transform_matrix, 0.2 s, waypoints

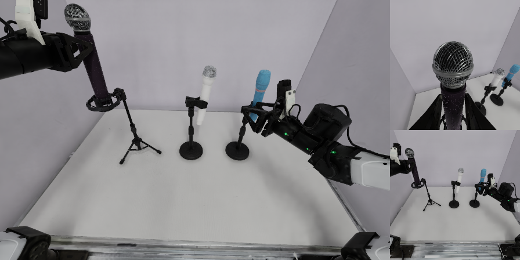R 344 -172 310, 78 62 4, -62 77 14, 73. L 347 292 478, 94 -34 -8, -34 -94 1, 40. Camera -90 6 592, 76 0 -65, 2 -100 1
right matrix: -0.054 -0.621 0.782 0.344 0.132 0.772 0.622 -0.172 -0.990 0.137 0.040 0.310; gripper: 0.073
left matrix: 0.082 -0.344 0.935 0.347 -0.020 -0.939 -0.344 0.292 0.996 0.009 -0.084 0.478; gripper: 0.040

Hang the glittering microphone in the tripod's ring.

right gripper: 0.072
left matrix: 0.056 -0.345 0.937 0.343 -0.007 -0.938 -0.346 0.295 0.998 0.013 -0.055 0.477; gripper: 0.000
